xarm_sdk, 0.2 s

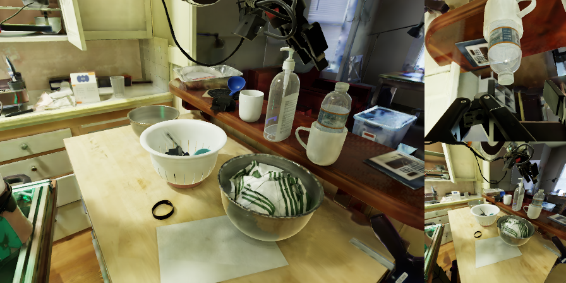R 712 -202 411, 64 -17 -75, 28 96 2, 59. Camera 278 -590 494, 40 79 -47, 90 -43 4
arm.set_servo_cartesian([712.1, -201.6, 411.1, 178.4, 41.4, 162.4])
arm.set_gripper_position(577)

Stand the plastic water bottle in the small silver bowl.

arm.set_servo_cartesian([737.8, -214.1, 414.7, 180.0, 43.1, 163.9])
arm.set_gripper_position(579)
